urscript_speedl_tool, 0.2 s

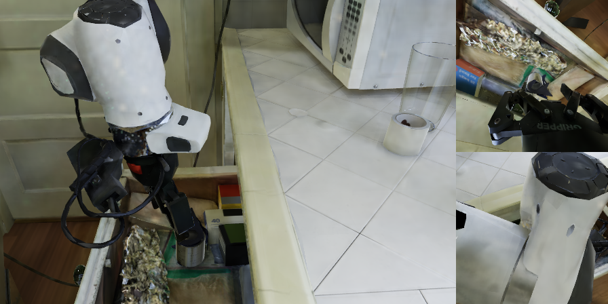R -95 426 435, 10 99 6, -54 0 84, 88. Camera 319, 0 55 83, 100 0 0

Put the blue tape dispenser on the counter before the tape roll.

speedl(in_tool([-0.017, -0.009, -0.002, 0.00, 0.00, 0.00]), a=5)
rq_move(0)
